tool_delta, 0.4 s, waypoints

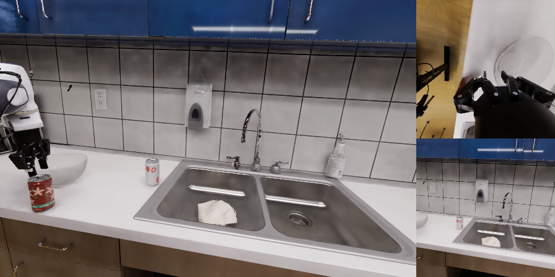R -572 293 605, 0 99 15, -11 -14 98, 48. Camera 384, 1 23 97, 100 -6 0

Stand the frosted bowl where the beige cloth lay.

R503505524498502500460
